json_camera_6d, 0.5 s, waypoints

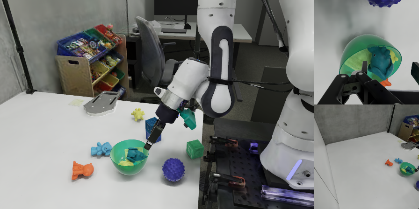R -30 144 785, -48 84 27, -14 23 -96, 70. Camera 657, 0 -87 -50
{"arm": {"position": [-0.030, 0.144, 0.785], "rotation": [0.866, 0.500, -0.011, -0.143, 0.226, -0.964], "gripper": 0.070}}

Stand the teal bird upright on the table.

{"arm": {"position": [-0.037, 0.147, 0.792], "rotation": [0.863, 0.506, -0.002, -0.135, 0.225, -0.965], "gripper": 0.070}}
